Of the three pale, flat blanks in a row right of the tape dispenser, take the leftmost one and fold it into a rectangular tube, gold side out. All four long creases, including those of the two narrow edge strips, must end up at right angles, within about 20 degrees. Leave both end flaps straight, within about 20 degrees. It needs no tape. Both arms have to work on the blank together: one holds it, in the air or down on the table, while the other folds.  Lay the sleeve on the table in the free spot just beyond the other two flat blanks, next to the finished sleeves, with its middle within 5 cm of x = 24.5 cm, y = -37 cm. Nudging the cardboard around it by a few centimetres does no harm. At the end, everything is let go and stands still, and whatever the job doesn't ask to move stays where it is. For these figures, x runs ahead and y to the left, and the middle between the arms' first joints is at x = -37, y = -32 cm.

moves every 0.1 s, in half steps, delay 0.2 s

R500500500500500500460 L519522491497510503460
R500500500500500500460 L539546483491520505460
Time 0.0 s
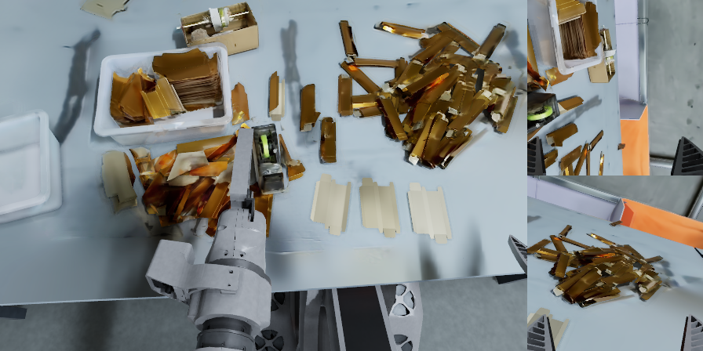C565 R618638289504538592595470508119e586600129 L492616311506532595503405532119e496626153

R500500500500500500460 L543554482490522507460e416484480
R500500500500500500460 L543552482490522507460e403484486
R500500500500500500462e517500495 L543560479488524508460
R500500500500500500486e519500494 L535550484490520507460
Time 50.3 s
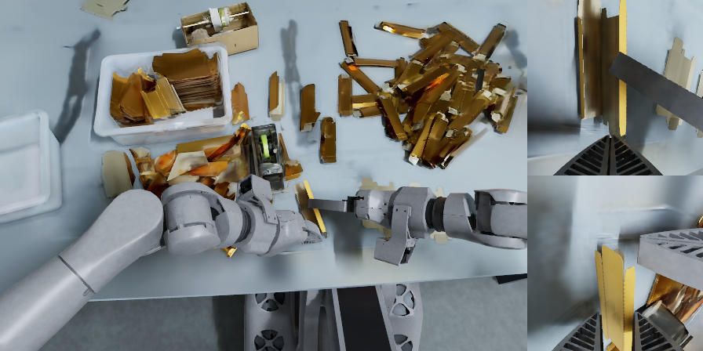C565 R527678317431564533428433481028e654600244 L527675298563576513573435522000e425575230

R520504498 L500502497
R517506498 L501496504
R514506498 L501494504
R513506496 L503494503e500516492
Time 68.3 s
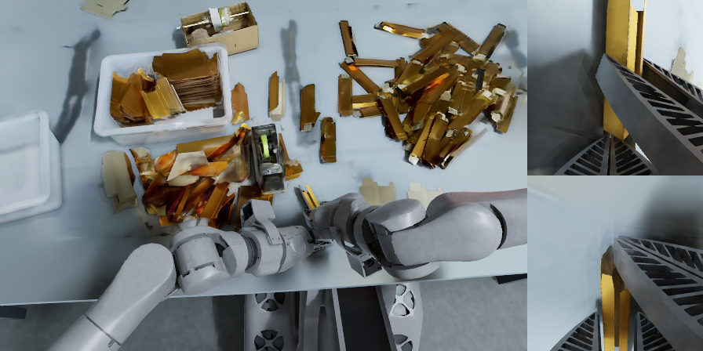C565 R526682315480588543409500459031e624584271 L534684298570568524561427530000e426594216

R499504501
Re496492504
Re496490504
hold
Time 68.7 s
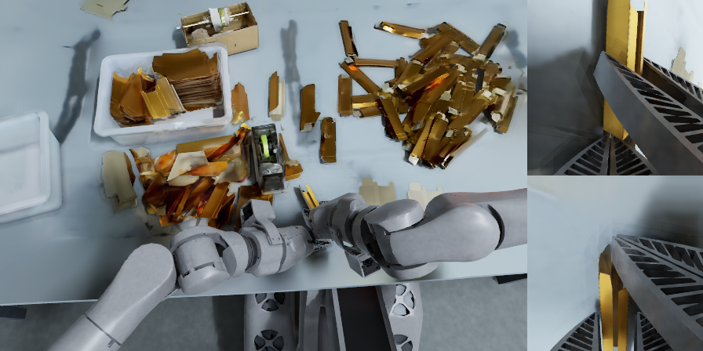C565 R526682315480588544409500459031e624584271 L534684298570568524561427530000e426594216

hold
hold
R500500500500500500484
R500500500500500500484
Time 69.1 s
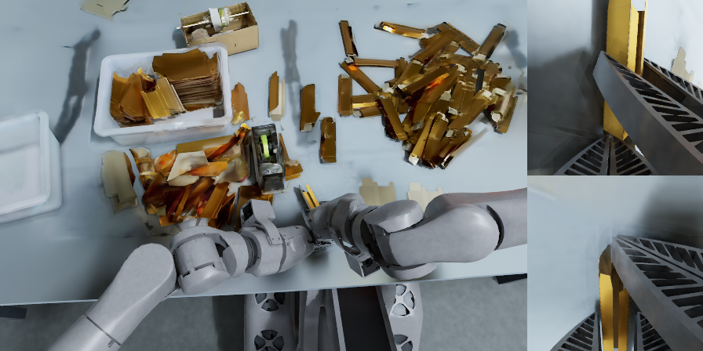C565 R526683315480588544409500459031e624583272 L534684298570568524561427530000e426594216

R500500500500500500493
hold
hold
hold
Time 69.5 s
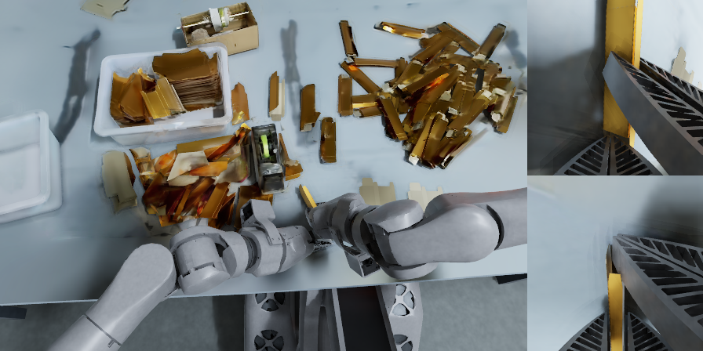C565 R526682315480588544409500459014e624583272 L534684298570568524561427530000e426594216

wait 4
R500500500500500500508 L499500501
R500500500500500500508
R500490500500500500505 L499498501
R500480500 L499496501
R503466497499498501500e510464507 L499492501
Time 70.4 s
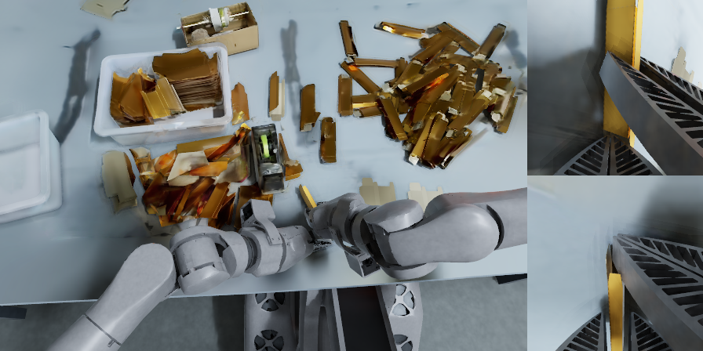C565 R526682315480588544409500459021e624582272 L534684298570568524561427530000e426594216

R506456495500496503500e520456506 L499490499
R515462489501498504500 L495484494
R519474477 L490478490
R525484466498500504500 L478462485
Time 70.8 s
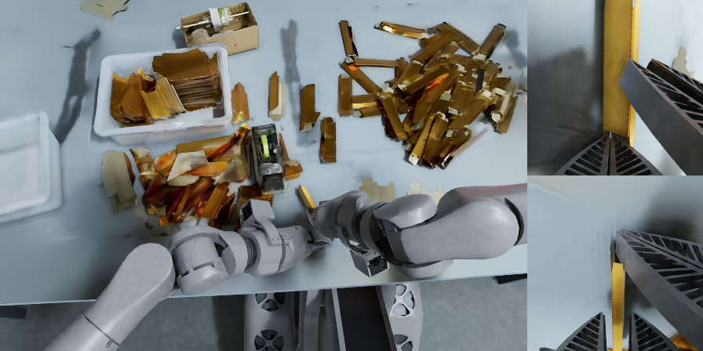C565 R527676313478588543410498457021e626577272 L533684297569568523562427530000e426593216

R527486461498500504500 L468450478e482454465
R528492463498502504500 L453456476497494506500e483454455
R525498466498502504500e534486487 L455472466491492508500
R519500477e523482492 L470486473493494507500
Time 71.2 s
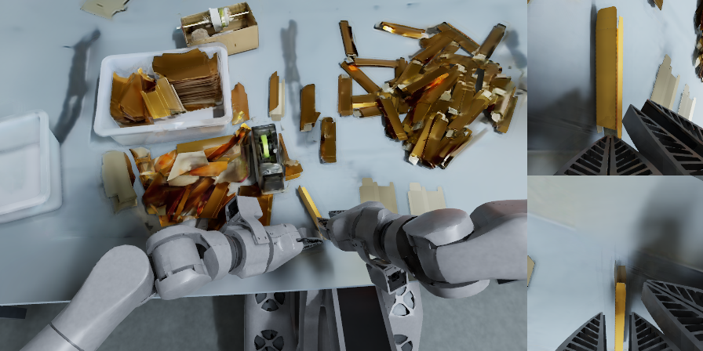C565 R531673306476588541410495457021e633575270 L527675297568568526562427530000e423585212

R509496489 L475490479493494507500e499512463
R508500488501498504500 L476480489494492505500e500526459
R510504485 L488476490496494501500
R509504486 L489480488496496501500
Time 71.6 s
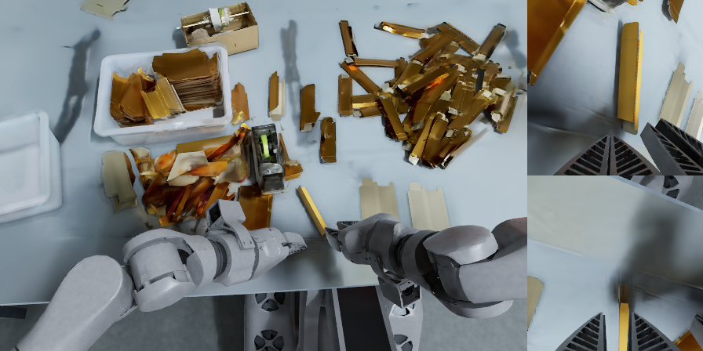C565 R534674301474588541410493458021e638573269 L518672293562574526565433536000e421581205

R506504489e504492499 L489482494499496501500
R505504493e500488503 L497488497
R500500497500500503500 L504492499
R500504494 L506492503
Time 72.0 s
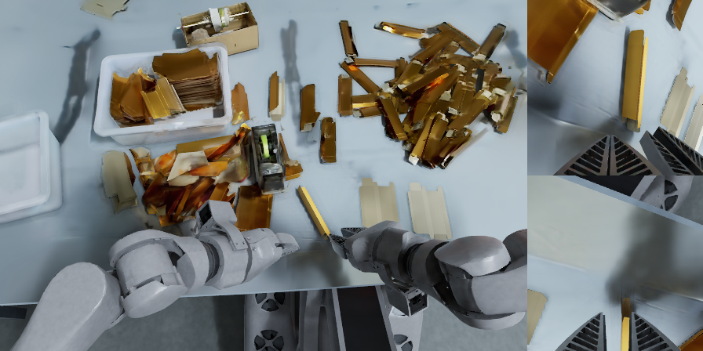C565 R536675298473588540410492458021e640573267 L514669292559576526566436539000e421582201

R503506494 L506492503
R502508493 L506492503
R502510493 L507492505
R503510494499500501500 L506492503
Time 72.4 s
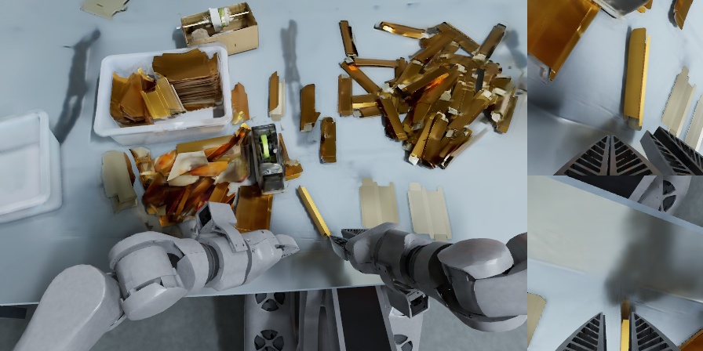C565 R537675297472587540410491458021e641573267 L514669291559576526566436539000e421582200

R503508494e504494499 L503494503
R502504496e501492501 L501496501
R497496500
hold
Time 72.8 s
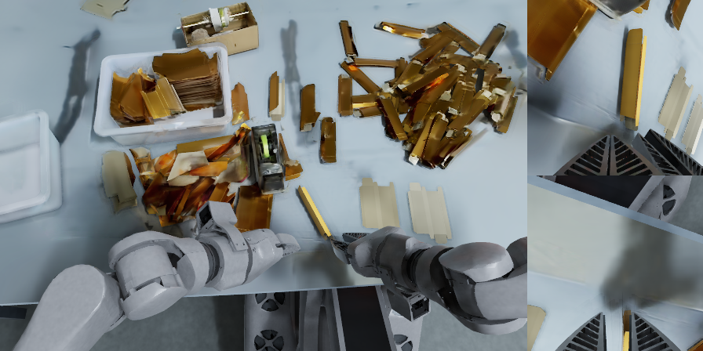C565 R537677296472587540410490458021e641573267 L515668291559576527565435539000e421582200

hold
hold
R497504497500500503495
R493506495497502506495
R493510498
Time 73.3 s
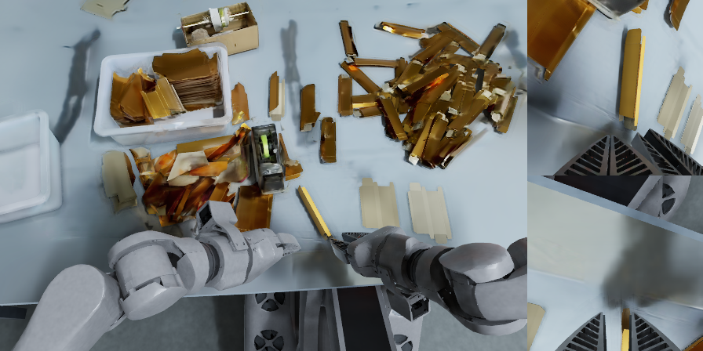C565 R537677296472587540410490458021e641573267 L515668292560576527565435539000e421582200

R496512504
R494512505
R494510505
R494508505
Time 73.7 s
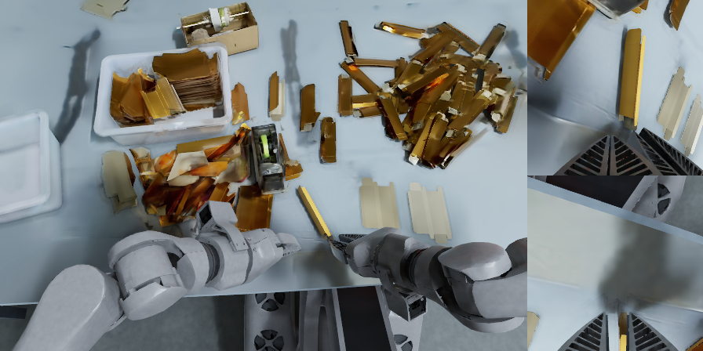C565 R536679296470587539410488459017e641574267 L515668291560576527565435539000e421582200

R494510505
R496510504
R497508503
R499504501
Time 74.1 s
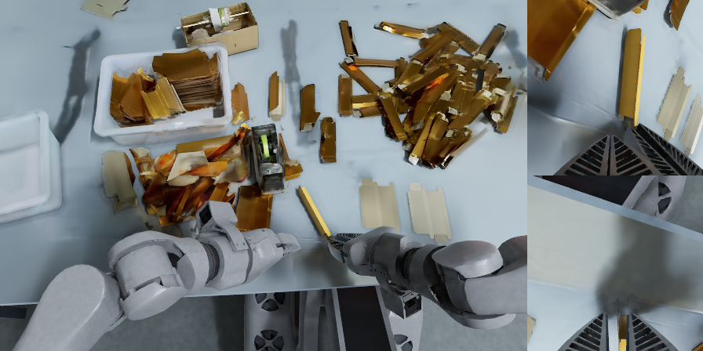C565 R535681297470587539410488459017e641575267 L515668291560576527565435539000e421582200

hold
hold
hold
R499500501501500499483
R499500501500500500483
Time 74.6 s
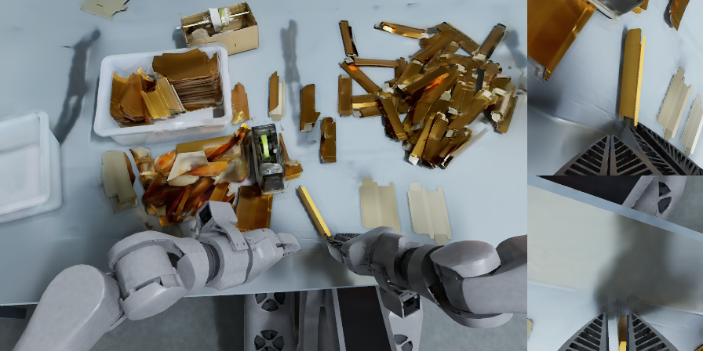C565 R535681297470587539410488459017e640575267 L515668291560576527565435539000e421582200

hold
hold
hold
hold
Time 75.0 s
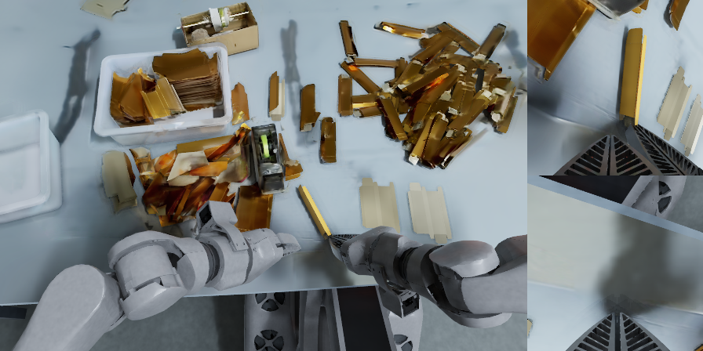C565 R535682297470587539410487459001e640575267 L515668291560576527565435539000e421582200

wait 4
R500494500
R500488500
R500476500
R500466500
R500476503
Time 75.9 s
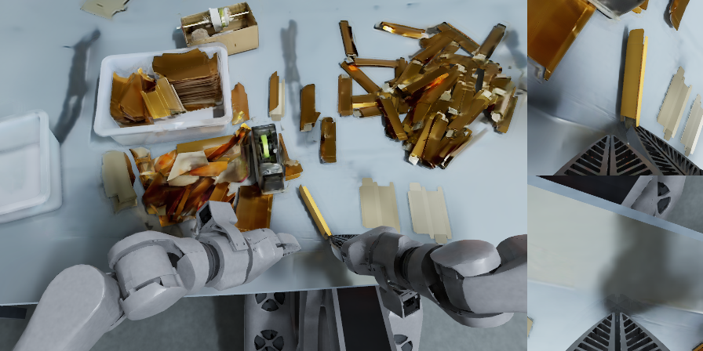C565 R535680297470587538410487459001e640575267 L515668291560576527565435539000e421582200

R500490503
hold
hold
R516482523501504501500
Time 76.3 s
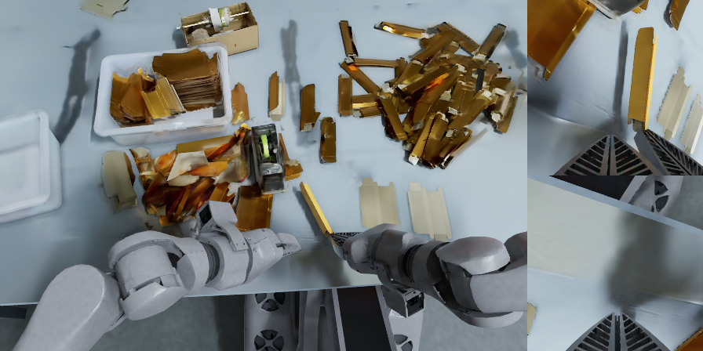C565 R535677297470587539410487459001e642572267 L515668291560576527565435539000e421582200

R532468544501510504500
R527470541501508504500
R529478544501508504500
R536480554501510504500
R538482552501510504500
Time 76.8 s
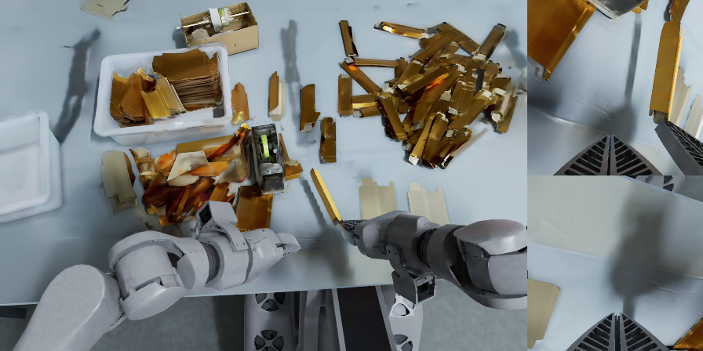C565 R540672304470586540408485464001e647569264 L515668291560576527565435539000e421582200

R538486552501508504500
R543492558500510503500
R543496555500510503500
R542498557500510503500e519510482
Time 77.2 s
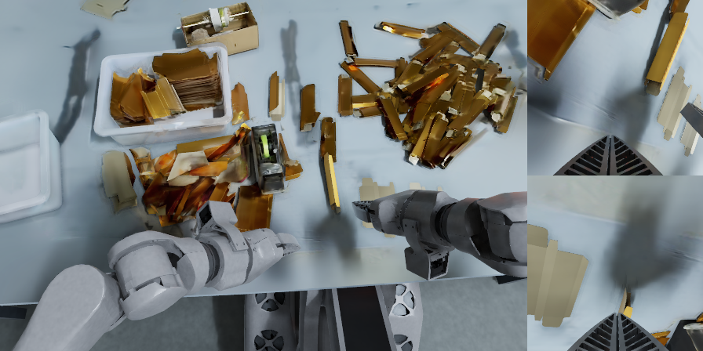C565 R547670314470586542407483469000e651568261 L515668291560576527565435539000e421582200

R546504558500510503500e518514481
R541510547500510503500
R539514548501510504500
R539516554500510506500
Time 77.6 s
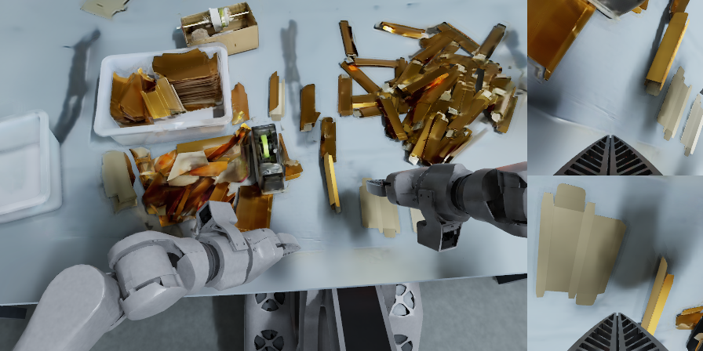C565 R556670326472585545405480476000e655568258 L515668291560576527565435539000e421582200

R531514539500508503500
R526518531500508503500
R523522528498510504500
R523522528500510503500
